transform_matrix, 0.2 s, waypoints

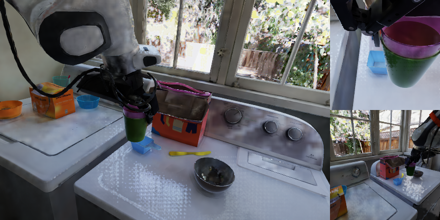R 546 0 189, 37 8 -92, 22 -98 1, 78. Camera 231 -368 424, 70 59 -39, 67 -73 10
matrix: 0.902 0.220 0.373 0.546 0.206 -0.976 0.076 0.000 0.380 0.008 -0.925 0.189; gripper: 0.078

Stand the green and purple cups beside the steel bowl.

matrix: 0.917 0.150 0.369 0.565 0.141 -0.989 0.053 -0.081 0.373 0.003 -0.928 0.173; gripper: 0.038
